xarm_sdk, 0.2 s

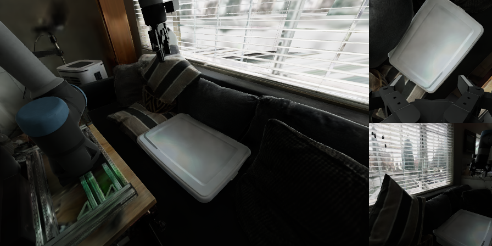R 416 -49 305, 14 -4 -99, -80 -60 -8, 85. Camera 50 -544 439, 53 60 -60, 72 -69 -5
arm.set_servo_cartesian([415.5, -48.7, 304.6, -175.2, -6.6, -53.6])
arm.set_gripper_position(850)

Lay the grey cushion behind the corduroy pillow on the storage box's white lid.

arm.set_servo_cartesian([515.5, -105.3, 281.2, -169.8, -14.0, -66.6])
